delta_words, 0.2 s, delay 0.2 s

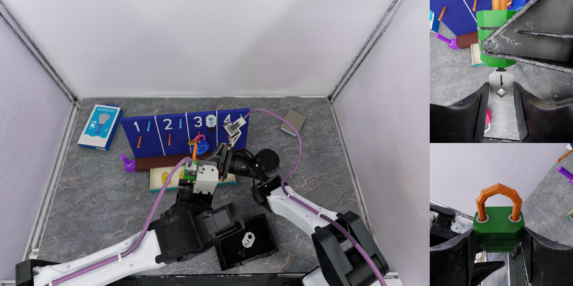R -50 616 247, -98 -13 17, -3 87 49, 58. L -56 637 185, -12 55 83, 98 22 0, 33. Camera 877, 1 88 47, 100 -1 0

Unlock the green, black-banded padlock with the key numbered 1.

R right 1 away 1 tipnear 1 close 42 L left 1 tipaway 0 open 21
